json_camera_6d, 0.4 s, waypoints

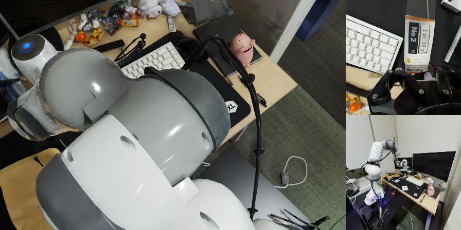R -285 -13 942, 1 37 93, -57 77 -30, 60. Camera 936, 0 -36 -93
{"arm": {"position": [-0.285, -0.013, 0.942], "rotation": [0.823, 0.525, -0.216, -0.568, 0.767, -0.298], "gripper": 0.060}}

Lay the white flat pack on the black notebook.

{"arm": {"position": [-0.235, -0.057, 0.934], "rotation": [0.923, 0.359, -0.134, -0.384, 0.862, -0.332], "gripper": 0.020}}
